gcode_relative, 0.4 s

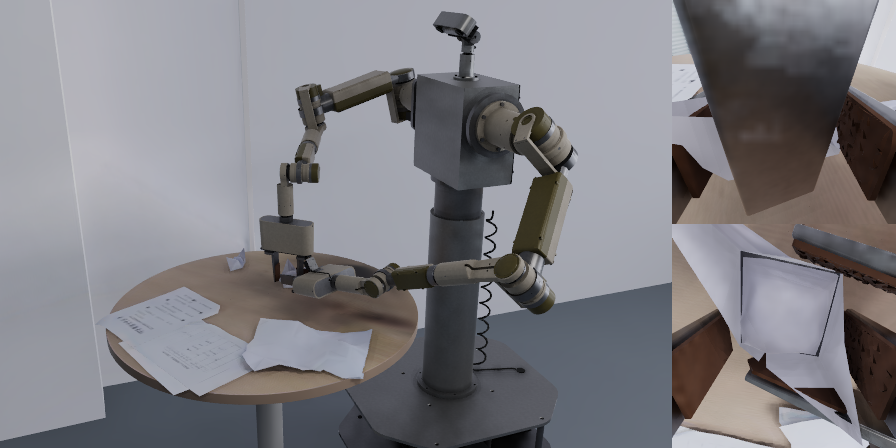R 516 7 83, -1 0 -100, -72 69 1, 62. L 503 4 87, 43 -88 -20, -90 -44 1, 51. Camera 989 1676 872, -32 -88 -34, -94 34 0

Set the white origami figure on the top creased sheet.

T1 G91 G1 X-0.3 Y1.3 Z39.1 A0.0 B0.0 C0.0 S63.9
T2 G91 G1 X0.0 Y0.0 Z0.0 A0.0 B0.0 C0.0 S48.7
